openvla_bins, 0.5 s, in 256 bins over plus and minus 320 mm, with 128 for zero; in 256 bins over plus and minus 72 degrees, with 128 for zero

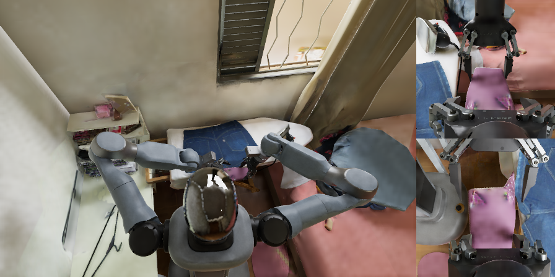R 186 190 1219, -32 56 76, -15 -82 55, 69. L 129 187 1197, 73 31 61, 12 83 -55, 102. Camera 1485, 0 -55 -83

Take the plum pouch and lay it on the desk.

128 128 128 128 128 128 71 132 130 131 128 128 128 255
